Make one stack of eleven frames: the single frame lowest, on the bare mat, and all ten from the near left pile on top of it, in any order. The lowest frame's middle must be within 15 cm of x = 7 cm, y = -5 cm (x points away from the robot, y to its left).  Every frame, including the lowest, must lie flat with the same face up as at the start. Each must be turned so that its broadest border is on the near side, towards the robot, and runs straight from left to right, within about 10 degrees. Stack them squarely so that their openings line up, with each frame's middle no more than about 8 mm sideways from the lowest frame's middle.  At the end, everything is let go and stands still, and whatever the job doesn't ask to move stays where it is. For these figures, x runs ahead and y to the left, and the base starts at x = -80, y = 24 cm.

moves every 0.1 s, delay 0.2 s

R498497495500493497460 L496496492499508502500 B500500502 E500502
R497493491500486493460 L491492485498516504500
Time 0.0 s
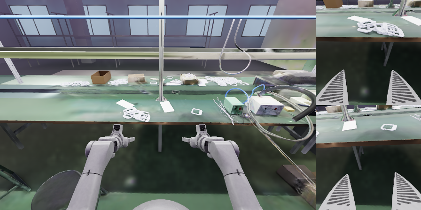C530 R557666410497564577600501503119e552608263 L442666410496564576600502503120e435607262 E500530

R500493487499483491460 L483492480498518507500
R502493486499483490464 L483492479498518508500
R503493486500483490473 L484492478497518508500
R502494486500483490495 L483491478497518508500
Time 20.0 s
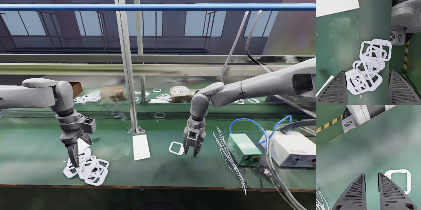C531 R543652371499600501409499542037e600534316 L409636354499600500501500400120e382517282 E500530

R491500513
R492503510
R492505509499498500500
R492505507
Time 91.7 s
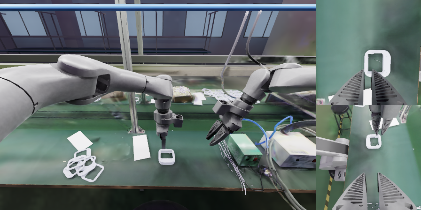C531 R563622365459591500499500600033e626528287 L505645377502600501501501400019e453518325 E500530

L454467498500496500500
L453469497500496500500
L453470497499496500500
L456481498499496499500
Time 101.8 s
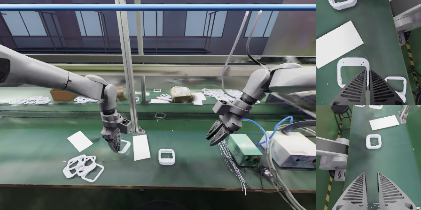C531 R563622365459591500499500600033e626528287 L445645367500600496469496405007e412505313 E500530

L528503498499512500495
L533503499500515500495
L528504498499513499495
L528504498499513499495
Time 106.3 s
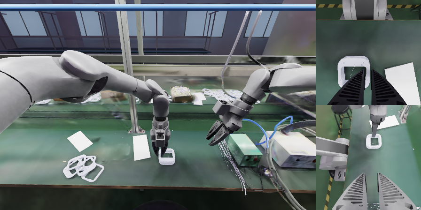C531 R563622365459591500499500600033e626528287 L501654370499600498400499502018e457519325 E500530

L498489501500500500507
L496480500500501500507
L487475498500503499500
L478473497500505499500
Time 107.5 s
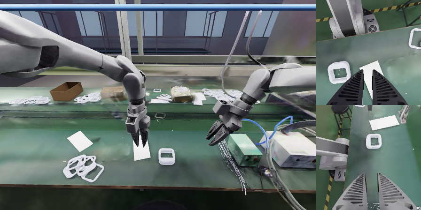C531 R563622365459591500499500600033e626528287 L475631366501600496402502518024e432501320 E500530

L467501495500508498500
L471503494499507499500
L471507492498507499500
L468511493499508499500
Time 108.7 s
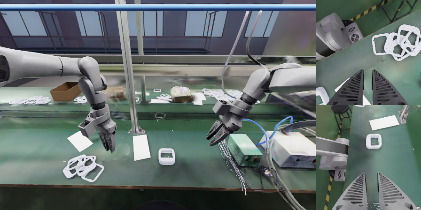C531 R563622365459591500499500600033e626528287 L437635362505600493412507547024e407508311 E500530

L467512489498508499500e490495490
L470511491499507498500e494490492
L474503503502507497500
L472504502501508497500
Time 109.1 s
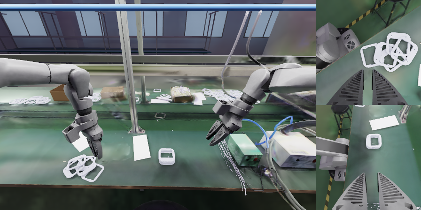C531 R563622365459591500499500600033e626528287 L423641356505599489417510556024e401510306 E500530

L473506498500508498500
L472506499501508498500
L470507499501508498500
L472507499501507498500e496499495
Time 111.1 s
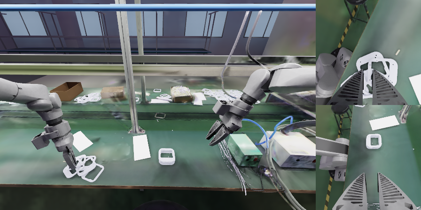C531 R563622365459591500499500600033e626528287 L393652352511598484455519587024e399510304 E500530

hold
L502501498
L502501498
L502501498
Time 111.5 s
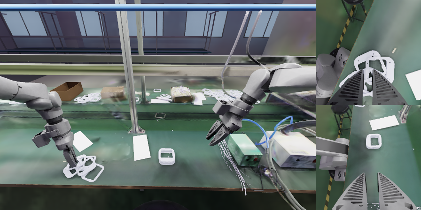C531 R563622365459591500499500600033e626528287 L393652353511598485457518588024e400510305 E500530

L502501498
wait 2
L501503498
L501506497502500499500
L501507498
L500505499
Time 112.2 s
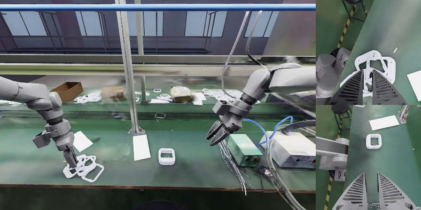C531 R563622365459591500499500600033e626528287 L393653352512598485457519588024e400510305 E500530

L500504501
L500505500
L500504501
L500503501
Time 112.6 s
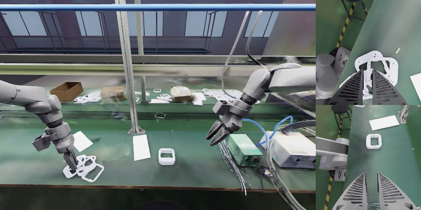C531 R563622365459591500499500600033e626528287 L393655352512598486457518589024e398511304 E500530

L500501502
L500501502
L500501502500500500477
L500500502500500500477
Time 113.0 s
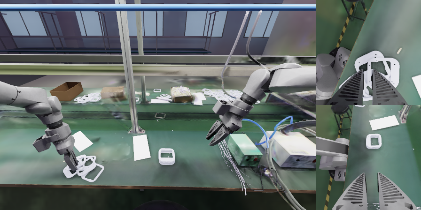C531 R563622365459591500499500600033e626528287 L394656351512598486457518589024e399511304 E500530

L500499502500500500493
L500499501500500500493
L499500501500500500493
L499496501
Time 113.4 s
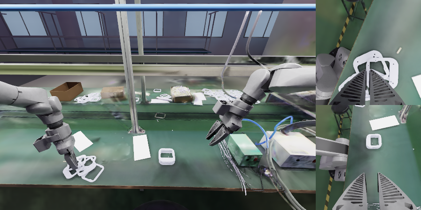C531 R563622365459591500499500600033e626528287 L394656352512598486457518589008e399512305 E500530

L500492500
L500486501501500501493
L498482501
L497476503505500504493
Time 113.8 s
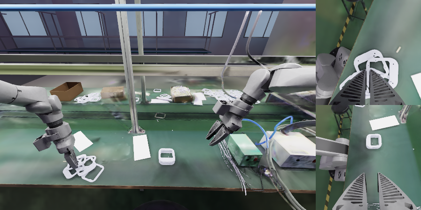C531 R563622365459591500499500600033e626528287 L394654351513598486457518589008e398510304 E500530

L497473502509500507493
L500480505507500505493
L501490506503500501493
L497498503
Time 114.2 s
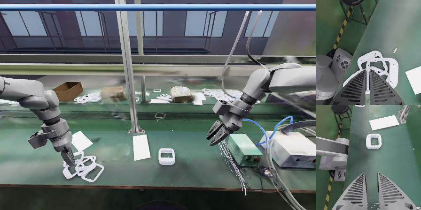C531 R563622365459591500499500600033e626528287 L394647351507599492457510589008e395503297 E500530

L497499502
L498499502
L498499501
L498499501
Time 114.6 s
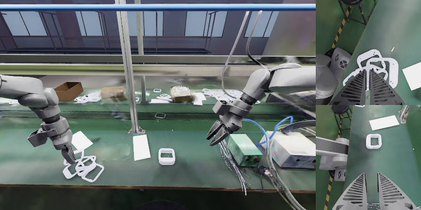C531 R563622365459591500499500600033e626528287 L394645352507600493456509590008e394501296 E500530

hold
hold
hold
hold
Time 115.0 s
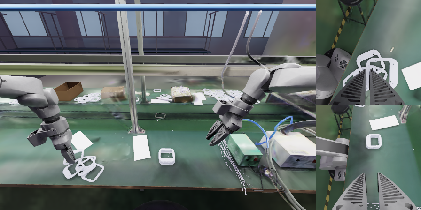C531 R563622365459591500499500600033e626528287 L393645352506600493456509590008e395501296 E500530

L513495503500493501493
L525491506500485502493
L532494504499482502493
L533501501498482502493
L519505497498490502493
L518506495497489502493
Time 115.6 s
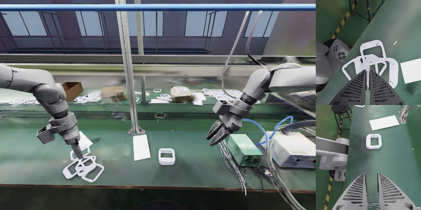C531 R563622365459591500499500600033e626528287 L404641357506600496439507579008e397500298 E500530

L530504501498483501493
L517506497498489502493
L516507495497490502493
L529504501498484501493
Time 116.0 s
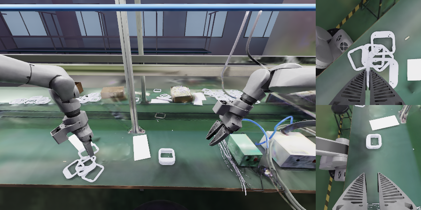C531 R563622365459591500499500600033e626528287 L414642359506600497425506566008e401501303 E500530

L518505498498490502493
L516507496497490502493
L529505502498484501493
L519505500499490502493
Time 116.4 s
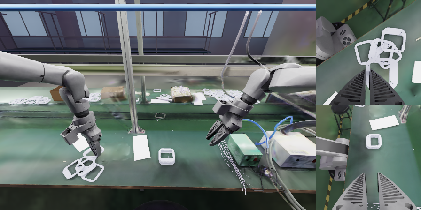C531 R563622365459591500499500600033e626528287 L423643360505600497415506552008e404503307 E500530

L518505499499490502493e518497511
L530503502499484501493e524496514
L522498511501490501493
L521500508500490501493
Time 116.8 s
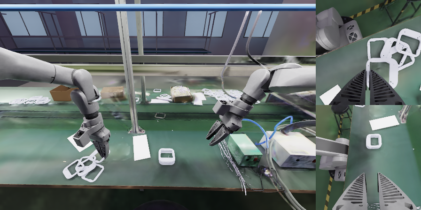C531 R563622365459591500499500600033e626528287 L433645360505600495406506534008e410504311 E500530

L529502505499484501493
L521503504500490501493
L521503504500490502493
L530503503499484501493
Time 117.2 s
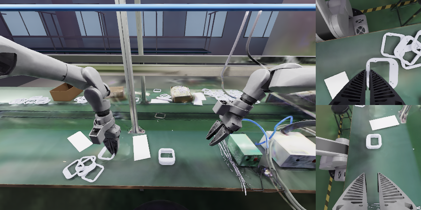C531 R563622365459591500499500600033e626528287 L443644364504600497401505517008e417503315 E500530

L522503502499490501493
L521504501499490501493
L530504503499485501493
L521504501499490501493
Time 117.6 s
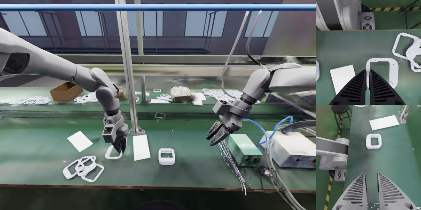C531 R563622365459591500499500600033e626528287 L452644367504600498400503499008e422503317 E500530

L522504501499490501493
L531504502499484501493
L523504501500490501493e507506504
L522504500499490501493e507507504
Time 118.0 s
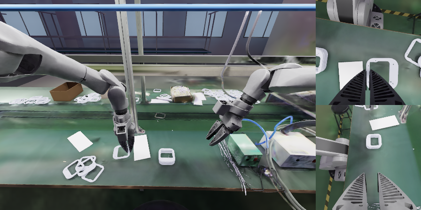C531 R563622365459591500499500600033e626528287 L462644369503600498402502480008e427504319 E500530

L528505501498484501493
L521505500499489500493
L521505500499489501493
L531504501499484501493
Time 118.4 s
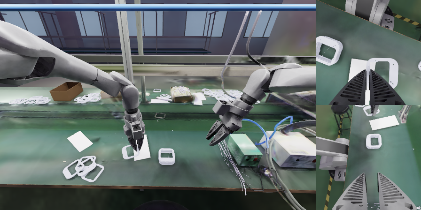C531 R563622365459591500499500600033e626528287 L472645372502600499407502463008e431506321 E500530

L523504501499490501493
L521505500499490501493
L530504502499484500493
L522504500499489500493
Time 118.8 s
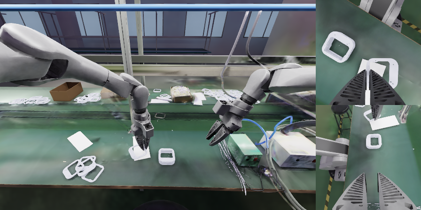C531 R563622365459591500499500600033e626528287 L481645374502600499415501448008e437507323 E500530

L521505500499489501493
L530504502499484501493
L522504499499490501493
L522505498499489501493
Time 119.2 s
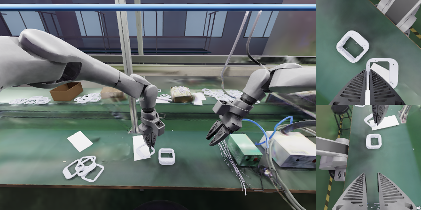C531 R563622365459591500499500600033e626528287 L491646376502600500427501432008e444509324 E500530

L528505500499485500493
L522505499499490500493
L518506497498489501493
L519506498498485501493
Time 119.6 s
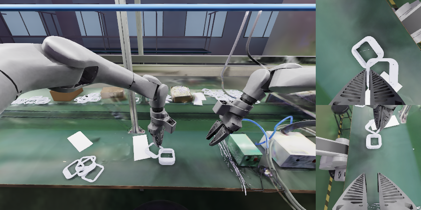C531 R563622365459591500499500600033e626528287 L501646379501600501440501420008e453512325 E500530

L516507497499489500493
L509506495499488500493
L507505496499483500493
L506505496499481501493
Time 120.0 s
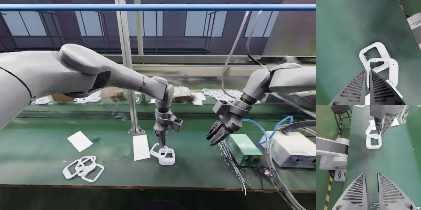C531 R563622365459591500499500600033e626528287 L506647380501600500455501411008e459516325 E500530

L505506496499481501493
L505506496500481500493
L505506495500481500493
L505508495499488500493
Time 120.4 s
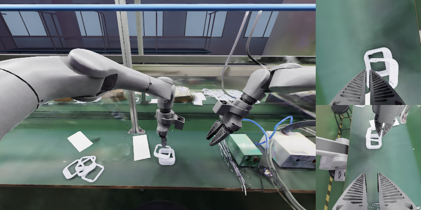C531 R563622365459591500499500600033e626528287 L508648380500600501480501402008e463518324 E500530

L505509495498495500493
L506508495498497500493
L506507494
L506507494499498499493
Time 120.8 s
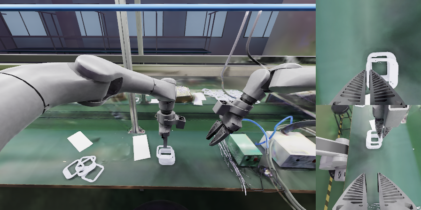C531 R563622365459591500499500600033e626528287 L509650381499600502495502400008e465520324 E500530

L506507494
L505508494499498500493
L504506495
L504504494
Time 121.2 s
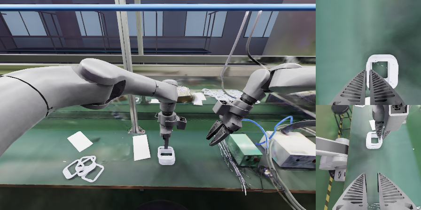C531 R563622365459591500499500600033e626528287 L511652381499600502498502400008e467522324 E500530

L503502495
L503502495
L503502495
L503502495
L502502496
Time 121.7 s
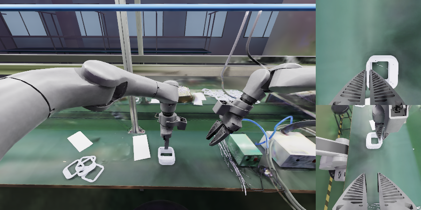C531 R563622365459591500499500600033e626528287 L511652381499600502499502400008e468523323 E500530

L501501497
L501500498
hold
hold
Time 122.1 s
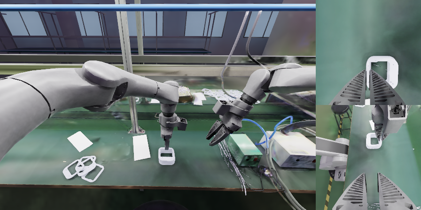C531 R563622365459591500499500600033e626528287 L512653380499600501499501400008e468523323 E500530

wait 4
L500500500500500500514
L500500500500500500513
L500500500500500500511
hold
hold
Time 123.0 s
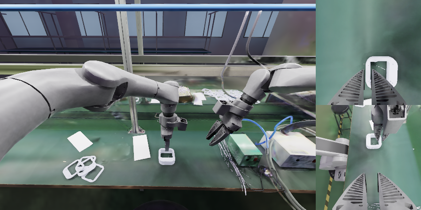C531 R563622365459591500499500600033e626528287 L512653379499600501499501400019e468523323 E500530

hold
L498490500500500500519
L496480499500501500519
L485473500500501500510
